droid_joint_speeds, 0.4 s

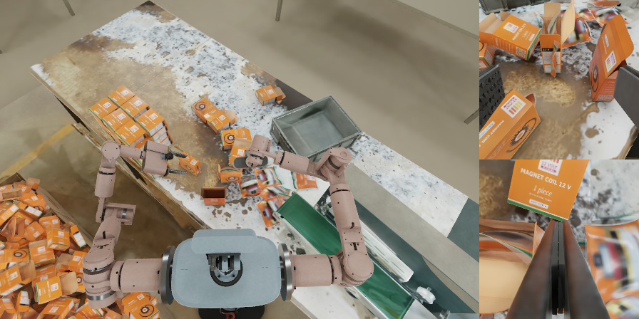R joints -4 90 10 -74 59 88 67, 534 -93 170, 44 4 -90, 9 -100 0, 0. L joints -130 -75 103 -91 -77 96 50, 506 209 220, 3 -83 -55, -100 -4 0, 81. Camera -104 -18 1376, 48 -3 -88, -3 -100 2

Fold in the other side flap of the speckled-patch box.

[-0.10, 0.11, -0.05, 0.09, -0.10, -0.06, 0.05, 1.00, 0.00, 0.00, 0.00, 0.00, 0.00, 0.00, 0.00, 0.00]
